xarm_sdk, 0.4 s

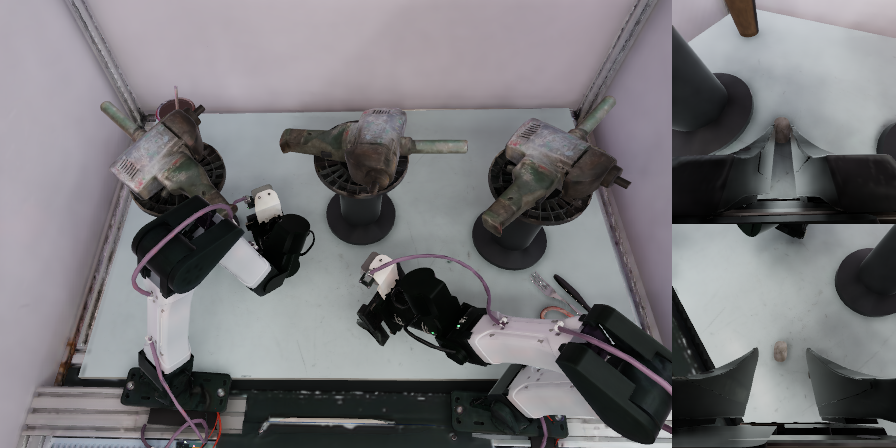R 178 -53 59, 43 74 -52, 86 -50 0, 75. L 375 197 24, 84 45 -28, 47 -88 -2, 24. Camera -192 -49 967, 52 8 -85, 8 -100 -4
right.set_servo_cartesian([177.7, -53.0, 58.8, -179.7, -59.0, 59.6])
right.set_gripper_position(749)
left.set_servo_cartesian([375.1, 196.8, 23.7, -176.5, -73.5, 24.7])
left.set_gripper_position(240)

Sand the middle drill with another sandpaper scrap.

right.set_servo_cartesian([177.9, -52.0, 59.8, -179.8, -59.4, 59.9])
right.set_gripper_position(752)
left.set_servo_cartesian([369.3, 203.9, 22.2, -175.2, -73.8, 25.1])
left.set_gripper_position(0)
